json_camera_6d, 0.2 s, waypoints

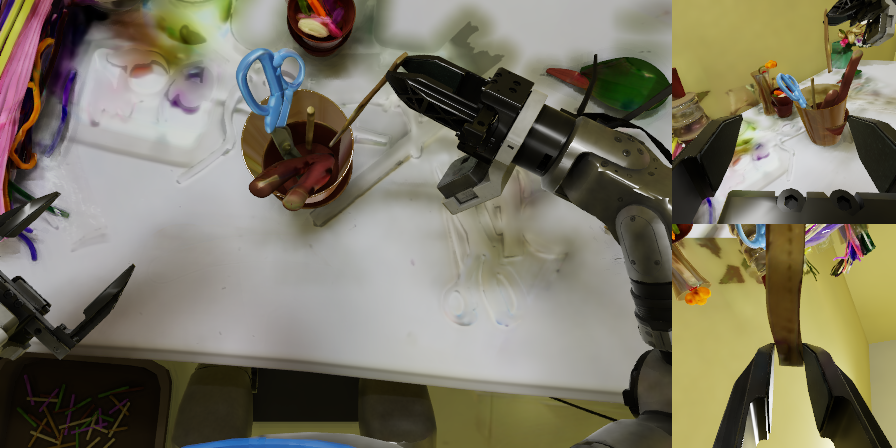R 55 -118 472, -86 -48 18, -48 63 -61, 20. L -205 12 495, 70 -70 17, 68 72 14, 80. Camera 704, 6 -13 -99
{"right": {"position": [0.055, -0.118, 0.472], "rotation": [-0.182, 0.610, 0.771, -0.480, 0.629, -0.611], "gripper": 0.020}, "left": {"position": [-0.205, 0.012, 0.495], "rotation": [0.220, -0.025, -0.975, 0.684, 0.716, 0.136], "gripper": 0.080}}

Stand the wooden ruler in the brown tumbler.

{"right": {"position": [0.046, -0.126, 0.467], "rotation": [-0.137, 0.446, 0.885, -0.357, 0.811, -0.464], "gripper": 0.014}, "left": {"position": [-0.205, 0.012, 0.495], "rotation": [0.227, -0.029, -0.974, 0.684, 0.717, 0.138], "gripper": 0.080}}
